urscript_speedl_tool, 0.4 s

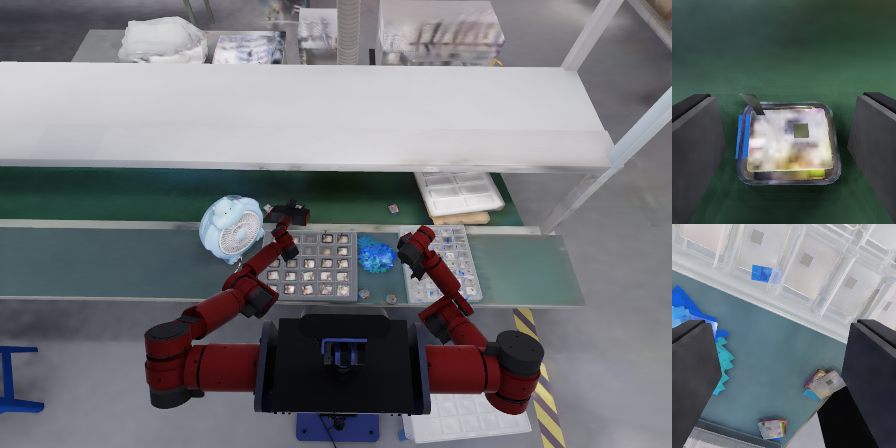R 276 1222 484, 1 100 0, 45 -1 -89, 56. L -176 1303 800, 12 64 76, 99 0 -15, 57. Camera 1324, 0 88 48, 100 0 0

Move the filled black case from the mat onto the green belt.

speedl(in_tool([0.000, 0.000, 0.000, 0.00, 0.00, 0.00]), a=5) # right
rq_move(71) # right
speedl(in_tool([0.030, 0.000, -0.053, 0.00, 0.00, 0.00]), a=5) # left
rq_move(67) # left
